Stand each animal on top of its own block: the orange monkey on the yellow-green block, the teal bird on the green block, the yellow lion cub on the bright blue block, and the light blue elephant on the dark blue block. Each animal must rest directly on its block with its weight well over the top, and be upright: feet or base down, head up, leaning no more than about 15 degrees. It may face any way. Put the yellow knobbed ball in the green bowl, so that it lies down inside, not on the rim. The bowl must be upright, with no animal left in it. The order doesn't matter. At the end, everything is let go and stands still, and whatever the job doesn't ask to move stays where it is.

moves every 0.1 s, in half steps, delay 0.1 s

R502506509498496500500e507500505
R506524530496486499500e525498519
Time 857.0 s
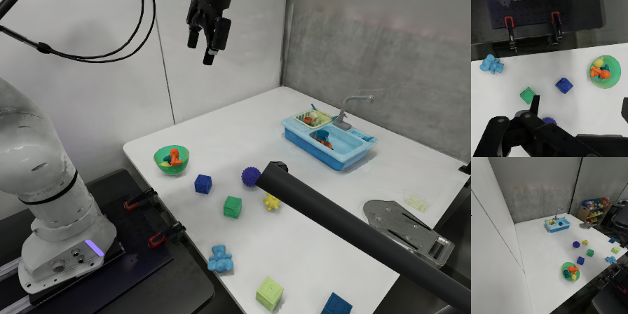C539 R477548402467594499451483585088e399485341

R514550564492470500500e550500545
R518586606486452499500e578502577
R520622647482434500500e602512614
R510658682478418500500e614526653
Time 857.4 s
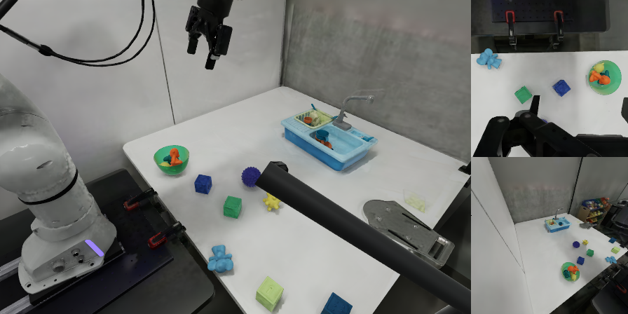C539 R476557412467594490437486576088e405486348

R491688706475406501500e614546686
R496642654481428502500e585542646
R474658658481422504500e569560663
R451676662481414504500e546580677
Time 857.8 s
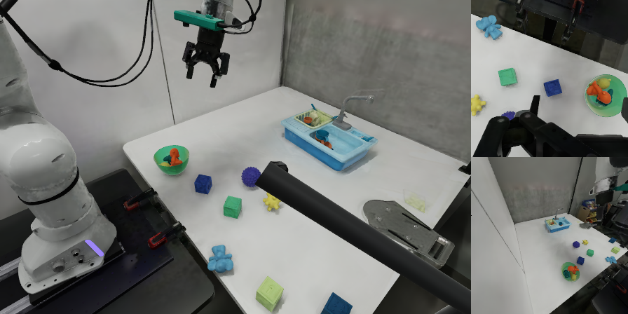C539 R470583438474591467412492546088e417491369

R418710673480400506500e523604692
R435662632485424505500e510586651
R414680622482422507500e494602652
R405684607484422509500e478612642
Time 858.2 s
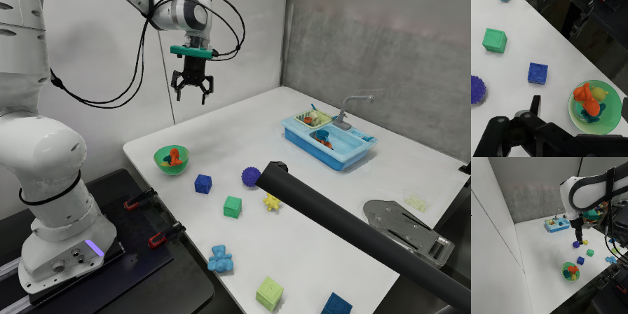C539 R455612458489586450401491506088e419503392

R390692600485418511500e463620635
R383690585485422511500e453622623
R397662565486434507500e454610599
R436612546491452506500e466582567
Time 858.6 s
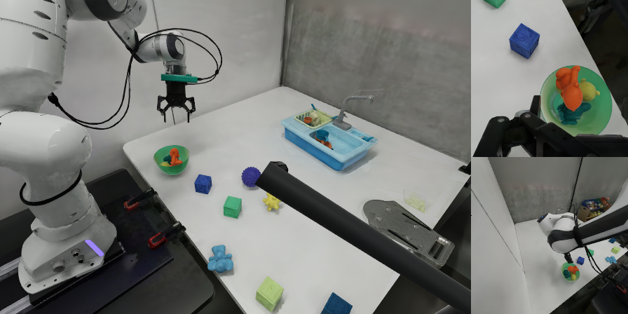C539 R435640469505581442406484469088e414516408

R479556535497472504500e484550538
R509514528502486502500
R522492523504494503500
R521486518
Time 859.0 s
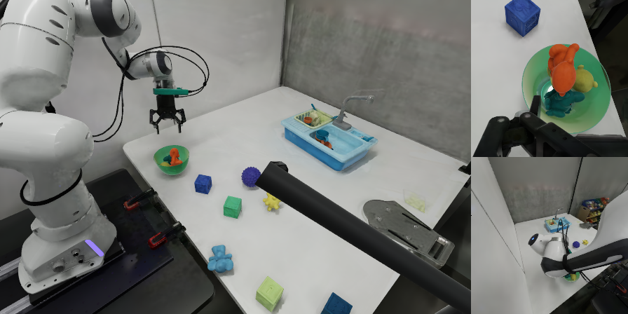C539 R431648471510580440410482460088e410524415

R516490513
R511492508
R507494505
R505496503
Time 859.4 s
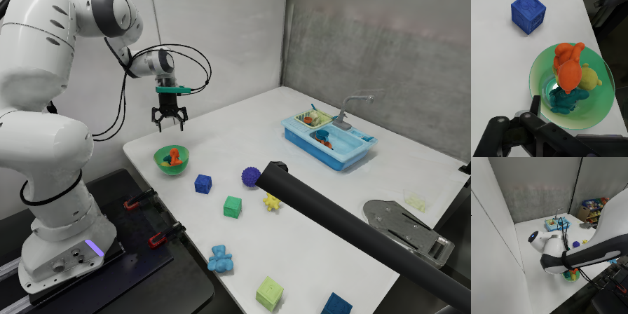C539 R432647473510580441411481459088e411524415

R504496501
R502498498
hold
hold
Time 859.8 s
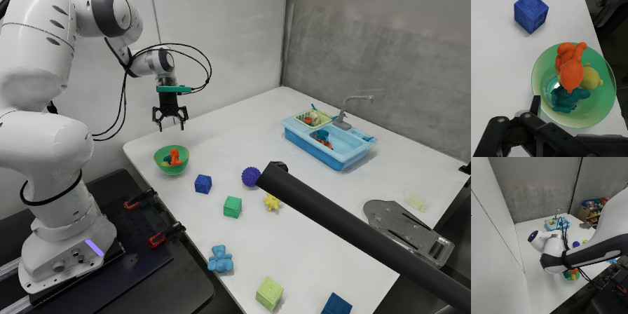C539 R433647473510581442411482459088e411524415

hold
hold
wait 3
R504522480503506496478
R508544461507510493478
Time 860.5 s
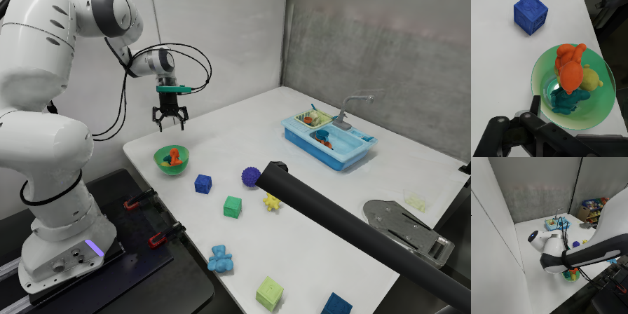C539 R433647473510580441411481459088e411524414

R507548456507512493479
R504562448507512493485
R502560447507510493494
R499550455507510493495
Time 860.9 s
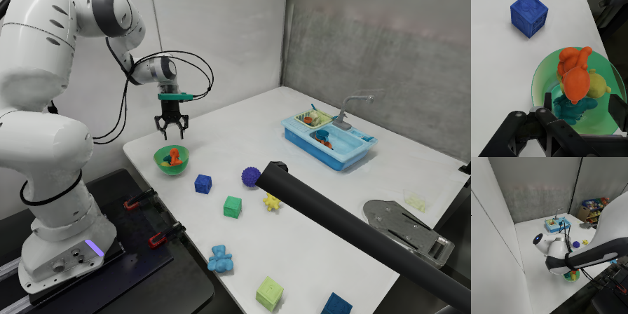C539 R435654467510580441409483461064e412524414

R498546459507508493500
R499540465507506495500
R500536471507504495500
R499532475507504495500
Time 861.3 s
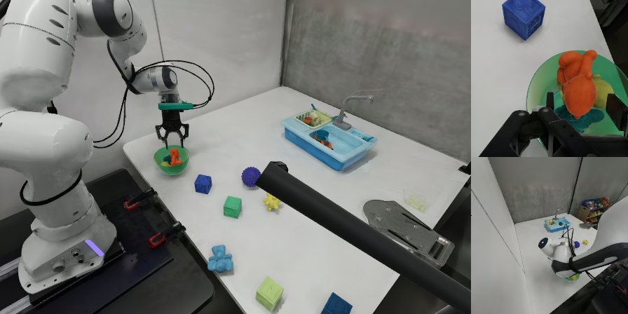C539 R435661462510581442409484462061e412524414

R498526481505506495500
R497524483505506495500
R499522485505506495500
R499524485507504495500
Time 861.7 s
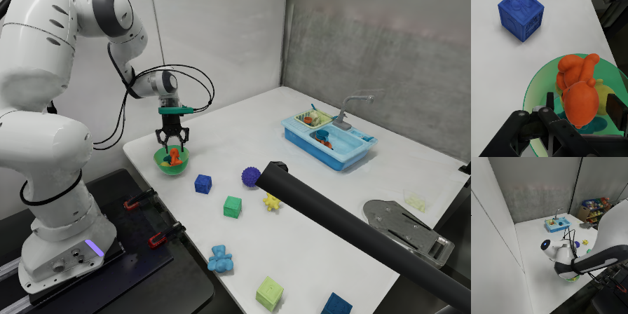C539 R436663459510581442409484462061e413524414

R501526486505504495500
R499528485505504495500
R498522489505506497500
R497518493505506497500
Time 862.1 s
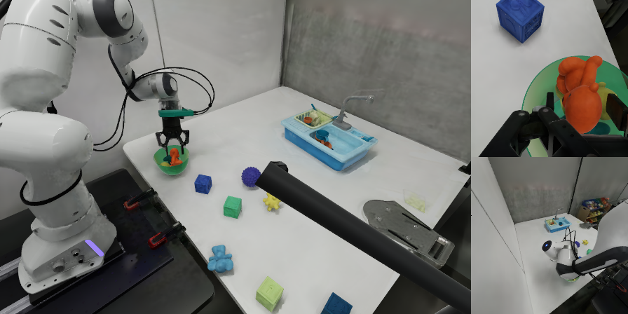C539 R436666458510581442409484462061e413524414

R499514496505506497500
R496512499507506495500
R496510499507504495500
R494510499507504495500
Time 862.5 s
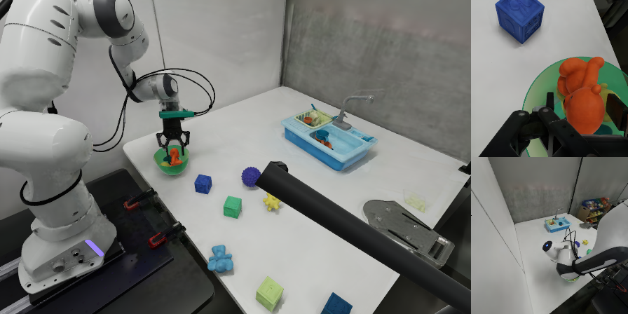C539 R436667458510581443409485463061e413525415

R495508495505504497500
R497502495
R496498497
R498494500
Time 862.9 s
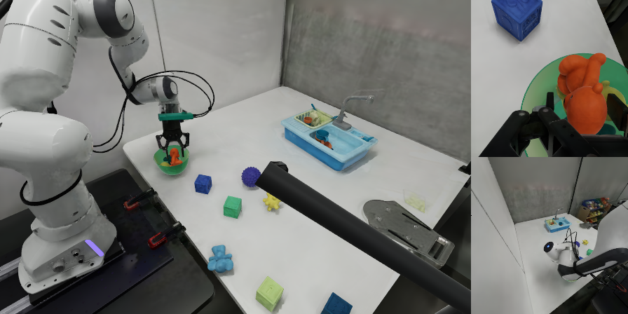C539 R436668457510582444408486464061e413525415

R498492502
R498492500
R498494500
R498496500
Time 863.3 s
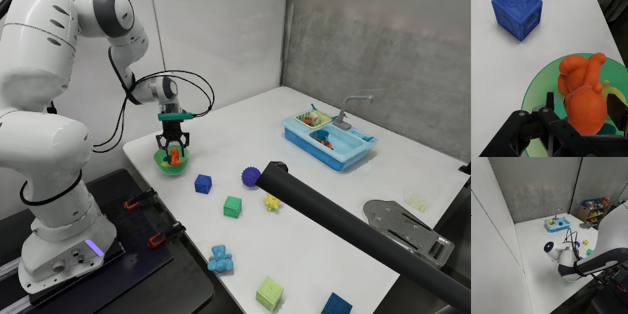C539 R436668457510582444408487464061e413524414

hold
hold
hold
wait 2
R500500500498500500460
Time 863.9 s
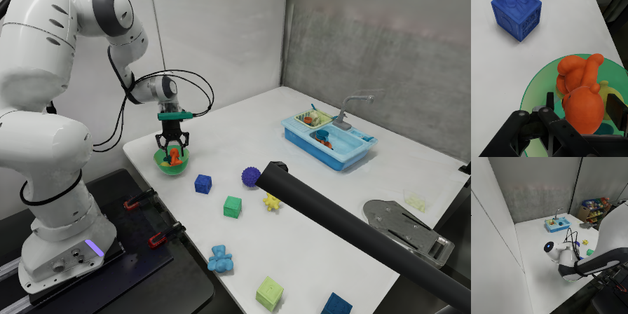C539 R436668457510582444408487464061e413524414

R500500500498500500460
R500500500498500500460
R500500500498500500460
R500500500498500500461
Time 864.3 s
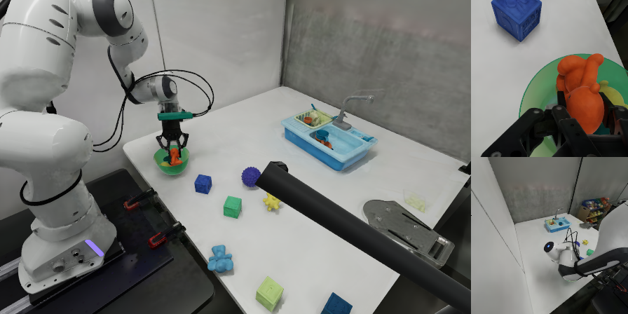C539 R436668457510582444408487464035e413524414

R500500500498500500469
R500500500498500500469
R500500500498500500469
hold
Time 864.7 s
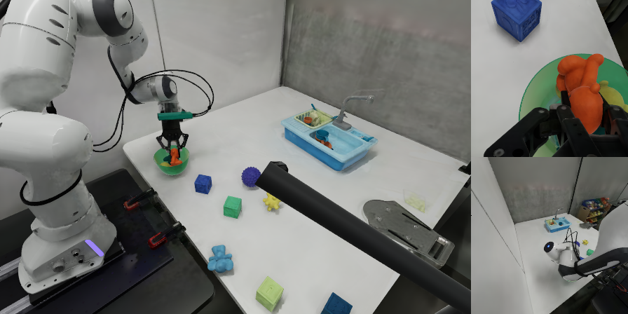C539 R435667457510582444408487464032e413524414

hold
hold
hold
R502472502
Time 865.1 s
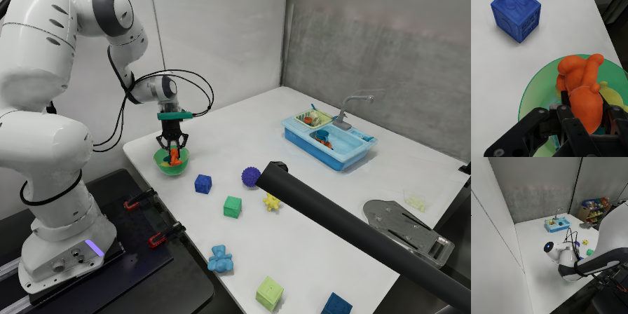C539 R435667457510582444408487464032e413523414

R502440502
R505418495502502498490
R509402487505506497490
R522416462508516489490
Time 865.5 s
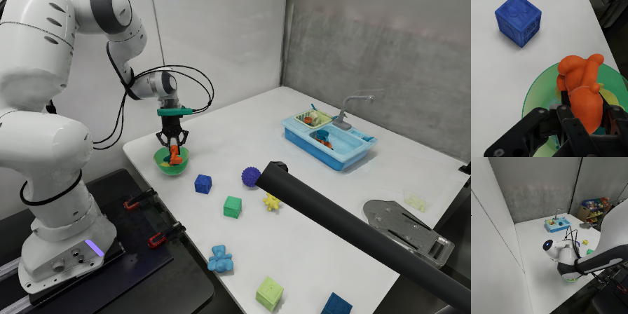C539 R436662458510581443407487465032e413521412

R536436432509524484490
R549462408510530480490
R553482398513534476490
R542492413514528480490
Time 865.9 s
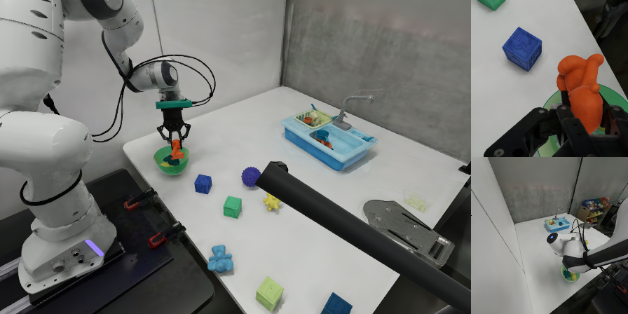C539 R442653451511582443403496475032e413513406

R540494414516528479490
R541494416518530479490
R535492427516526481490
R538490422518528481490
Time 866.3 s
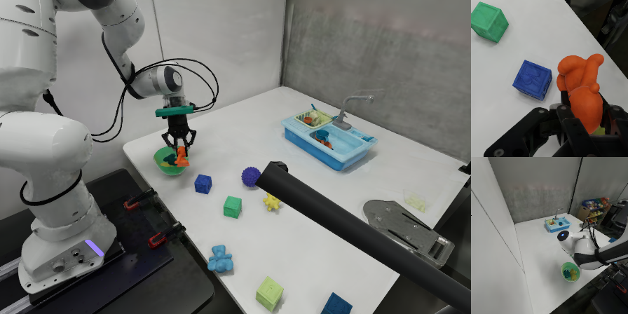C539 R450653438512583445401510492032e414508401

R540490420518530479490
R535490427518526481490
R536490424518528481490
R536490422518530479490
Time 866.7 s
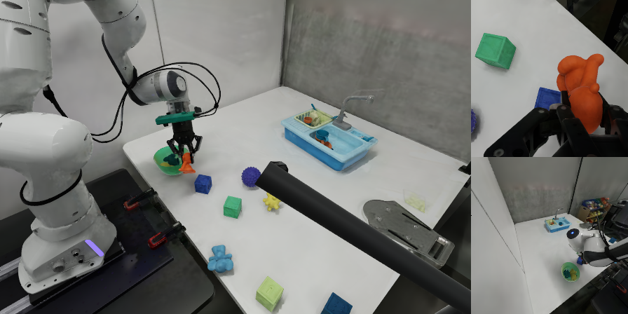C539 R457653429514584448402521507032e414504396

R530490431518528483490
R533490425518528481490
R536490424518530481490
R530490433518528483490
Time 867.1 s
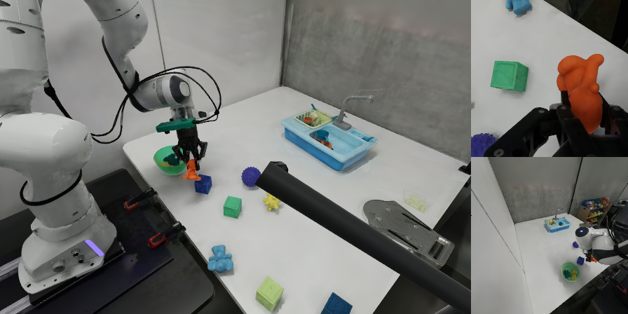C539 R463653420516585449407529520032e415501392

R533492429520530484490
R535492425520532482490
R529492435520528484490
R531492429520530484490
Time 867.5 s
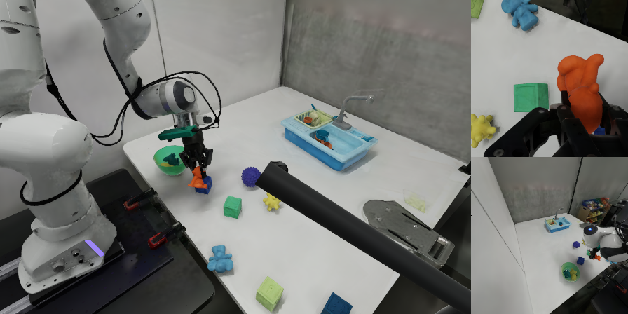C539 R471653408518586451416539537032e417498388

R531492427522532484490
R525492436519528486490
R528494432521530486490
R530494431522532484490
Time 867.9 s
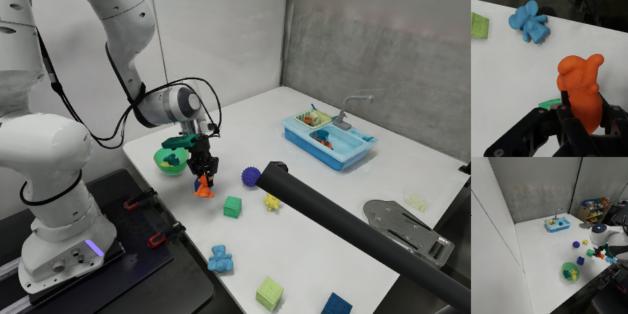C539 R478652398519586453426544551032e419497384

R524494440521528486490
R528494434521530486490
R530494433522532484490
R524496442521528488490
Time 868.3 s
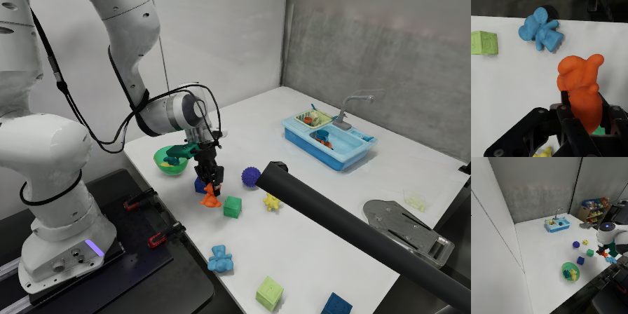C539 R485652388521587456440547564032e421496381

R527496438521530486490
R529496435523532486490
R524498444521528488490
R527498438521530486490
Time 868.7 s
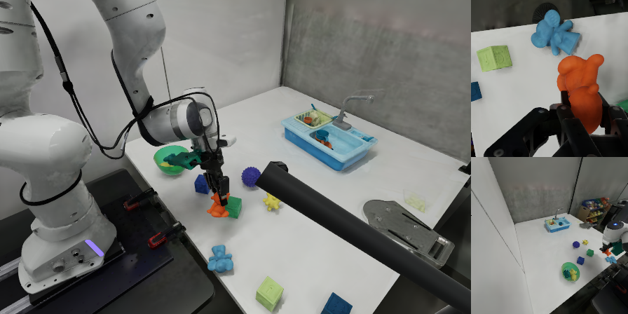C539 R491651377521588458454547576032e423495379

R531500435521532486490
R527502444521528488490
R533504437521530486490
R538506432520532484490
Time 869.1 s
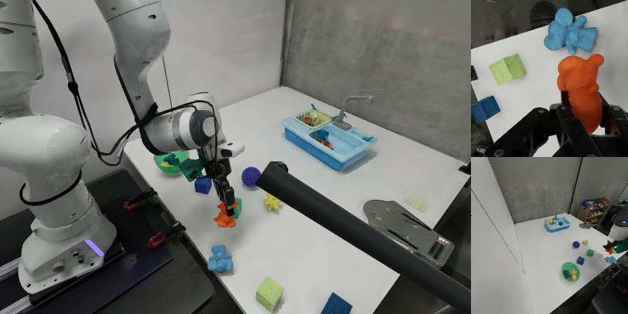C539 R496651369522590461468544584032e425495377

R533506439517528485490
R536508434517530485490
R540506433517532485490
R537506440517528487490
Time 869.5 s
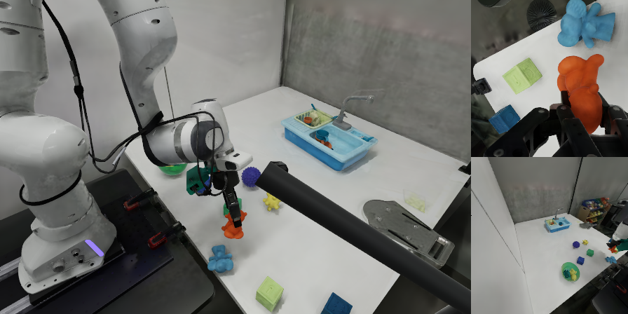C539 R502651360523591464485539591031e429497377

R544504435517530485490
R550502433520534484490
R547500440517530485490
R552500435518532483490
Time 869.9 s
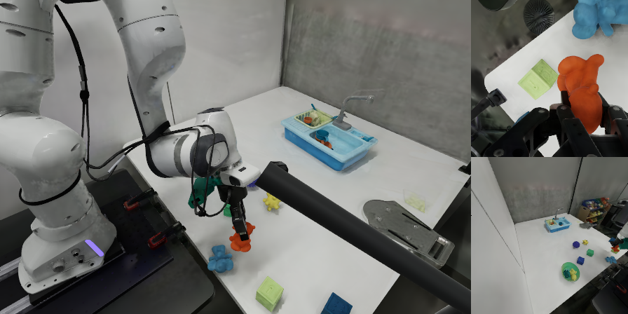C539 R507651349523592467502533594031e434499376

R554502435518534483490
R547504446517530485490
R551504441518532483490
R555504438518534483490
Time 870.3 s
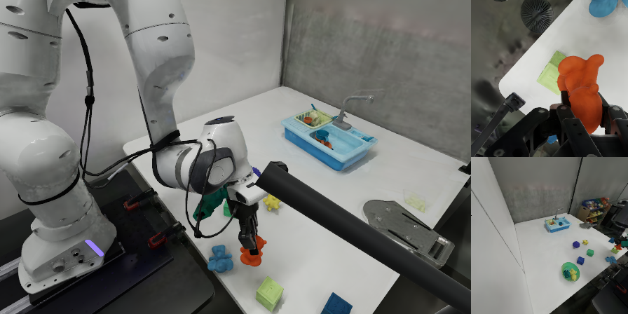C539 R515651338524592470521525594031e441500371

R550504445517530485490
R550506445517528485490
R547508450515526485490
R544510454515524485490
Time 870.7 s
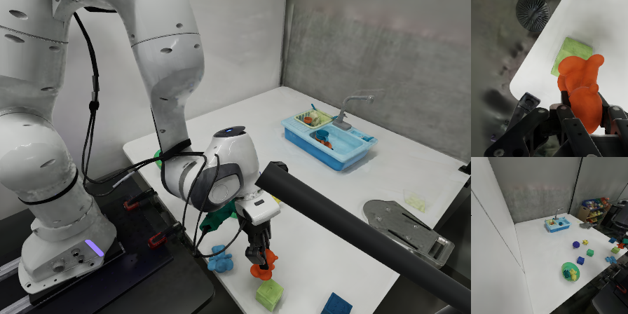C539 R520651330525593472535518592031e446502366

R533510468511518488490
R524520482508512491490
R518526493505508493490
R514530501505504493490
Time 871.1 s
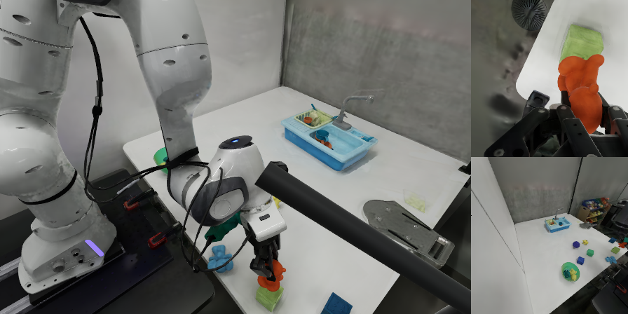C539 R524653324526593473544513589031e450504362

R513530498503502495490
R511528496503502495490
R511524494503502495490
R513522495503502495490
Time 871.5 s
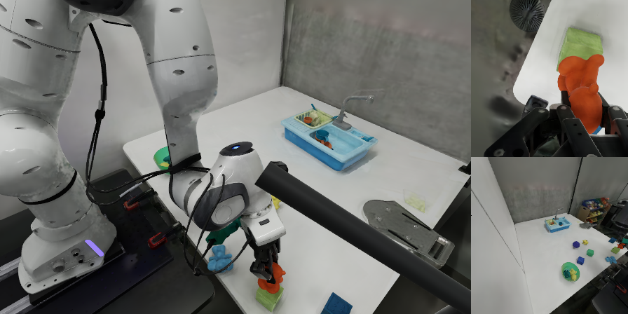C539 R524657325526593474545513589031e454507364

R513520495503502495490
R511514494503502495490
R511508496503502495490
R511504496503502495490
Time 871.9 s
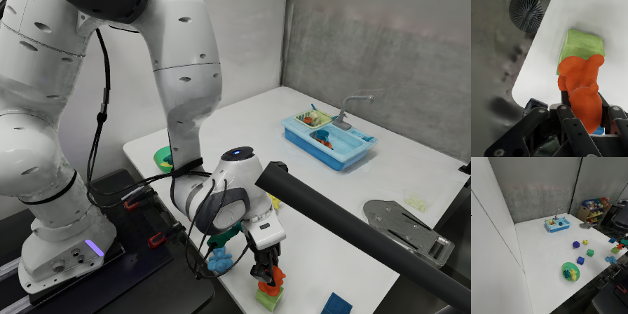C539 R524659324526593473545513588031e456509365

R511502498503502495490
R509500498505502495490
R509500498505502495490
R507500497503500495490
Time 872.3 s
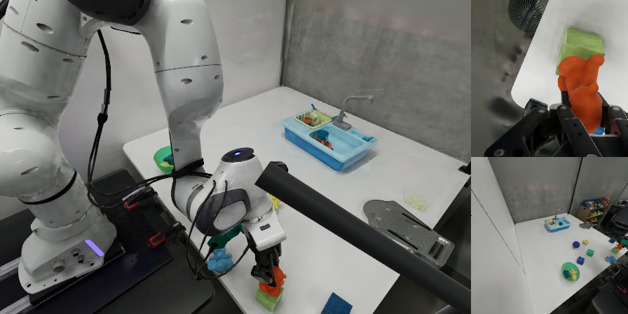C539 R525659324526593474546512588031e456510365

R505500497
hold
hold
hold
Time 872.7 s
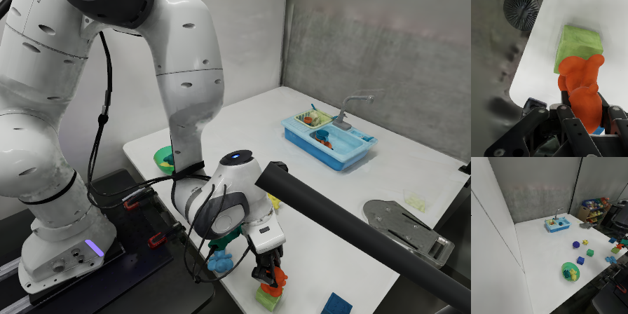C539 R526660324528593475547509588031e457511364

R498496500
R498496500
R498496500
R498496500
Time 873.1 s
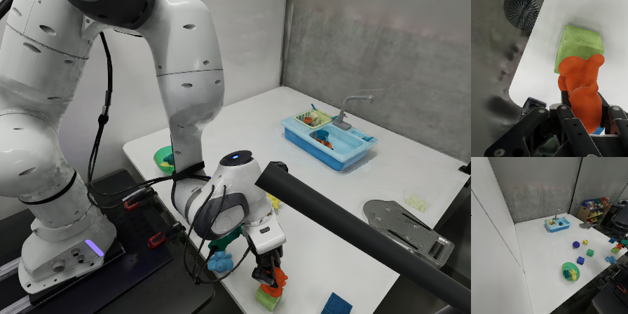C539 R526660324528593475546510588031e457511364

R498496500
R496496499
R496498499
R496498499
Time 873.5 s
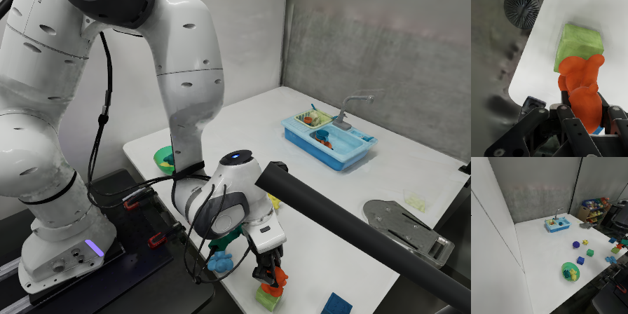C539 R526660324529592475545510589031e457511365

R496500501
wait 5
R498508500499502506490
R494514499498502510490
R494520499496502511490
R498522502496500509490
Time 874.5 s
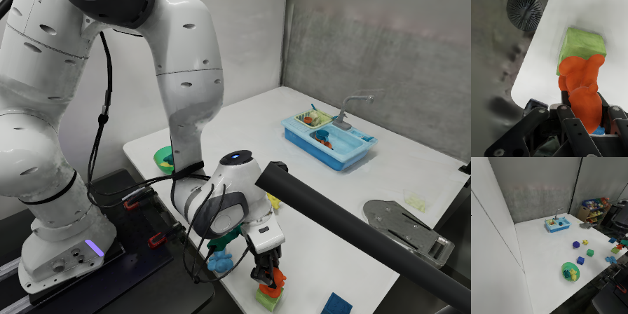C539 R525661324526593474546512588031e457511365

R504522501496500507490
R507522497498500508490
R507526495499500506490
R509528494
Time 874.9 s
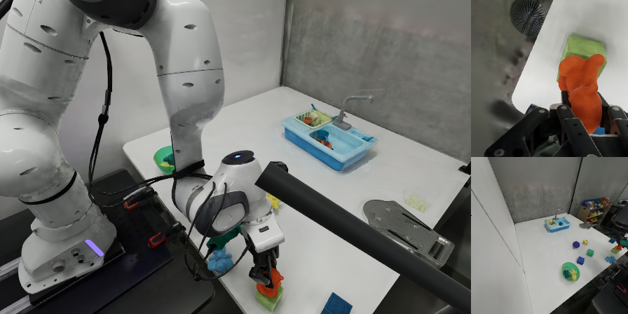C539 R523662325524593473545513588031e457511365

R509526494
R509522496
R511518498
R511516498
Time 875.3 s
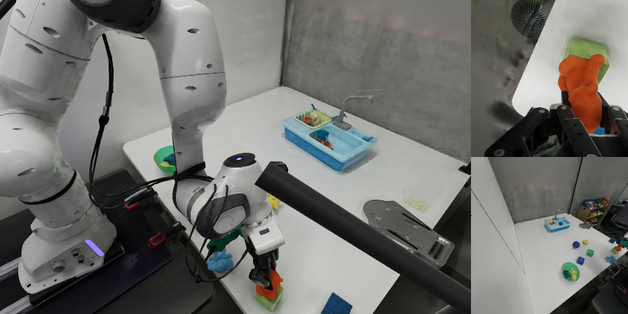C539 R523664324523594473545514588031e458512365

R513514498
R513514498
R511512496
R507510495
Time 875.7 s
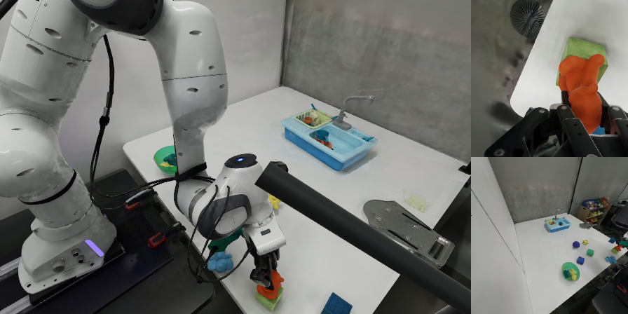C539 R524665324523594473545514588031e459513364

R503506496
hold
hold
hold
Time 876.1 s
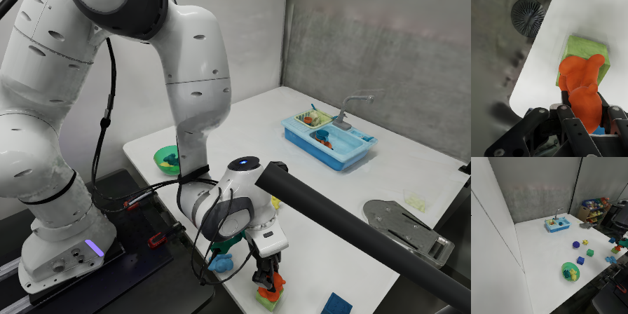C539 R525666324522594473545515588031e460514364

hold
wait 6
R498498502500500500532
R498498502500500500532
R498498502500500500532
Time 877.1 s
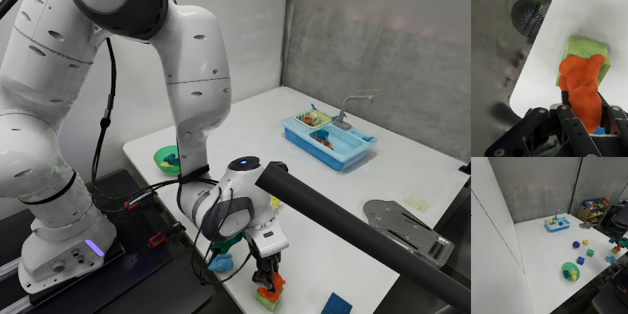C539 R525666324522594473545515588038e460514364

R498498502500500500525
R498498502500500500515
R498498502500500500506
hold
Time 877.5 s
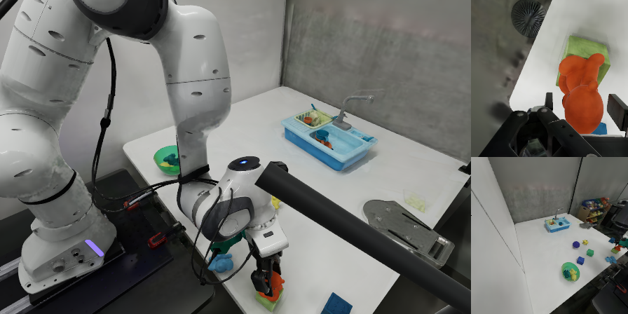C539 R525666324522594473545515588063e460514364

hold
R498498500
R496498497
R498498498
R498496498
R500496498
R493468507
R487438516
R476422526502504500500
R471414533504508501500
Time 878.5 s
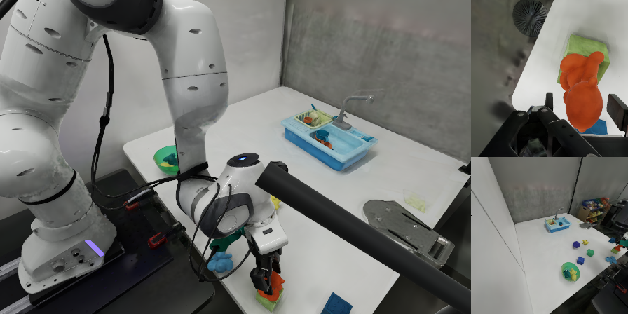C539 R524662324522593472545516588063e457511364

R462432535512518502500
R458454534516528503500
R455478532520538504500
R457496532524544505500
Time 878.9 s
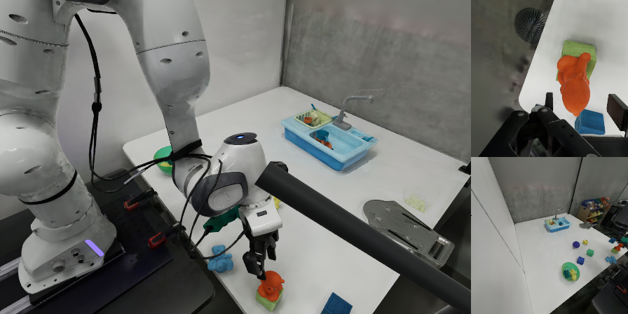C539 R519653329518595474553513584063e448502361

R459506531523550507509
R464508527523552507509
R468508526521554506519
R468508528519556506512
